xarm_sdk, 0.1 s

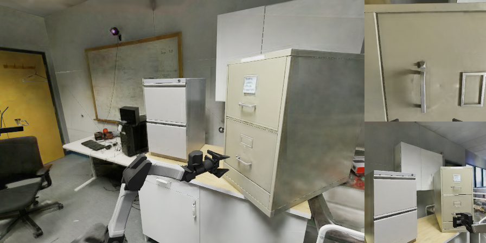R 524 -320 225, 89 -45 0, -1 -1 100, 74. Camera -270 -538 663, 82 52 -24, 53 -85 -3
arm.set_servo_cartesian([524.1, -319.9, 225.4, 90.1, -0.8, 63.4])
arm.set_gripper_position(850)

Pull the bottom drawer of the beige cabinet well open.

arm.set_servo_cartesian([528.2, -325.0, 207.2, 91.7, -0.1, 63.4])
